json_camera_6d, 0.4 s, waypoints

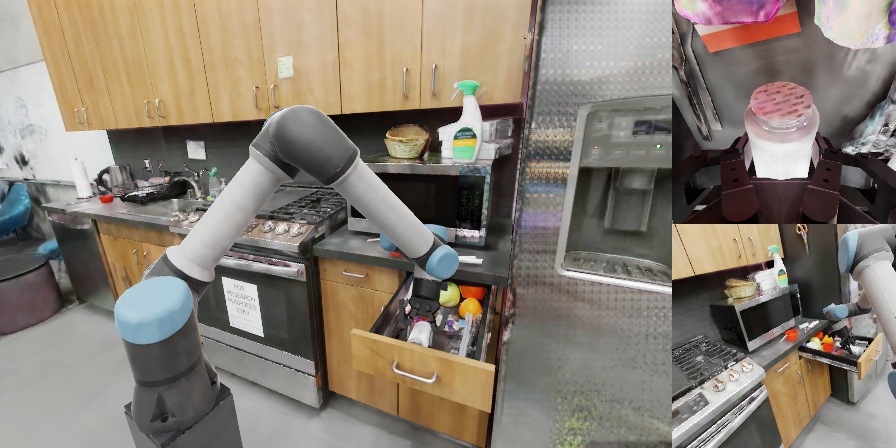R 227 304 876, -17 98 -13, 88 9 -46, 50. Camera 483, -6 -95 -31
{"arm": {"position": [0.227, 0.304, 0.876], "rotation": [0.440, 0.187, 0.878, 0.882, 0.091, -0.462], "gripper": 0.050}}

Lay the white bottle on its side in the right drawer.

{"arm": {"position": [0.226, 0.312, 0.878], "rotation": [0.439, 0.189, 0.878, 0.883, 0.091, -0.461], "gripper": 0.010}}
